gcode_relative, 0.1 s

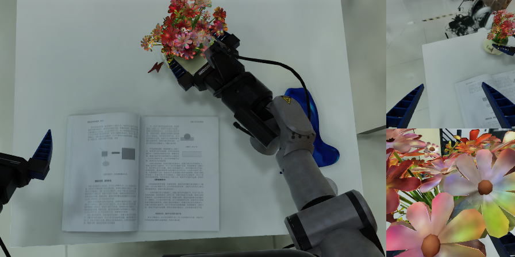R 559 -5 65, 77 60 -21, 62 -79 0, 102. L 339 313 235, 79 -22 -58, -27 -96 0, 102. Camera 171 6 1043, 19 -1 -98, -6 -100 0

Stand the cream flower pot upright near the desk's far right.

T1 G91 G1 X0.0 Y0.0 Z0.0 A0.0 B0.0 C0.0 S61.1
